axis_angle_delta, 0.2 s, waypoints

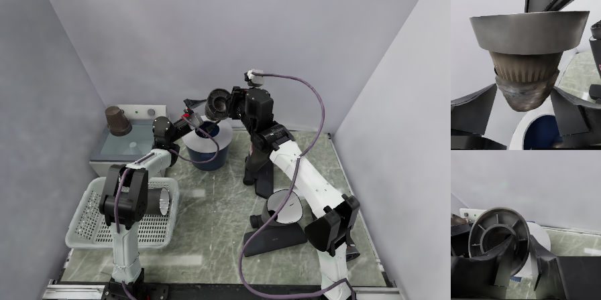R 539 37 386, 93 37 -9, 33 -91 -26, 24. L 566 108 313, 50 -82 29, -60 -57 -56, 87. Camera -60 33 867, 63 2 -78, 6 -100 2

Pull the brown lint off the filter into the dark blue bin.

right position: 0.0 0.0 0.2; rotation: 0.36 0.11 0.93 0.4; gripper: 0.0
left position: 0.1 -0.2 -0.3; rotation: 0.05 0.99 0.13 1.1; gripper: 4.6
